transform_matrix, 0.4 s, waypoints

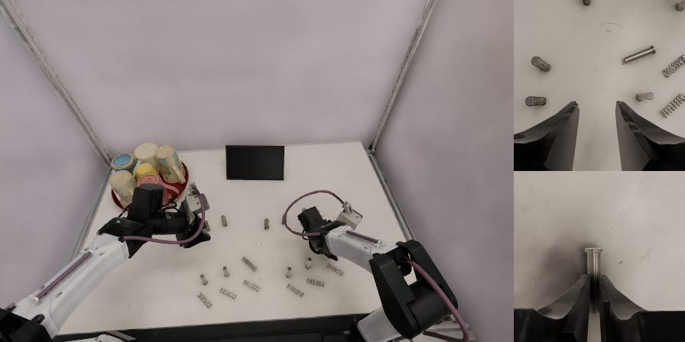R 279 -295 24, 41 -55 -72, -77 -63 4, 10. L 287 101 167, 28 -78 -56, -94 -35 2, 36. Camera -105 -46 859, 66 -1 -75, -5 -100 -3
right matrix: 0.482 -0.774 0.410 0.279 -0.542 -0.632 -0.554 -0.295 0.688 0.045 -0.724 0.024; gripper: 0.010
left matrix: 0.214 -0.935 0.281 0.287 -0.515 -0.353 -0.781 0.101 0.830 0.022 -0.558 0.167; gripper: 0.036

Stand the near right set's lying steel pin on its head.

right matrix: 0.459 -0.773 0.438 0.290 -0.547 -0.635 -0.546 -0.309 0.700 0.011 -0.714 0.019; gripper: 0.000
left gripper: 0.037
